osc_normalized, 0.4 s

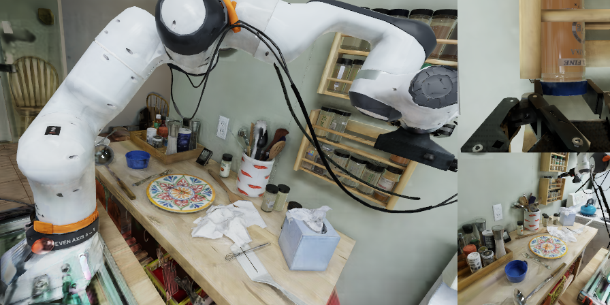R 740 -451 438, 95 8 -31, -9 100 -1, 50. Camera -77 -514 521, 69 62 -37, 71 -68 18

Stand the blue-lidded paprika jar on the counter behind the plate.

[-0.091, 0.045, 0.110, 0.016, -0.243, 0.004, 0.78]
